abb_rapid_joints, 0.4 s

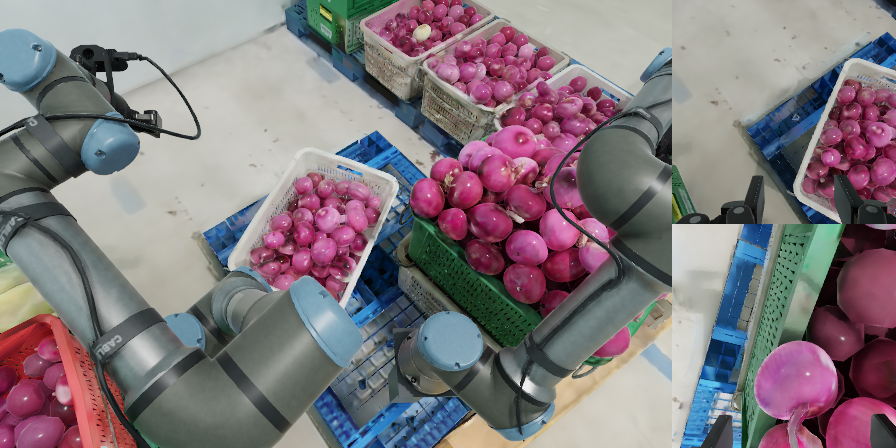R joints -136 -128 -58 -100 104 76, 425 -802 690, -3 34 -94, -83 51 22, 88. L joints -45 -55 -111 -85 72 41, 376 338 910, 46 -1 -89, 0 -100 1, 50. Camera -184 -49 1496, 50 0 -87, -1 -100 -1
T_ROB_R: MoveAbsJ [-135.6,-128.1,-57.8,-99.6,104.2,76.0], vmax, fine, tool0;
T_ROB_R: g_MoveTo 87.6;
T_ROB_L: MoveAbsJ [-44.8,-54.9,-110.8,-85.0,71.8,41.4], vmax, fine, tool0;
T_ROB_L: g_MoveTo 50.2;

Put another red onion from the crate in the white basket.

T_ROB_R: MoveAbsJ [-135.5,-127.8,-60.6,-97.1,104.3,76.2], vmax, fine, tool0;
T_ROB_L: g_MoveTo 49.9;
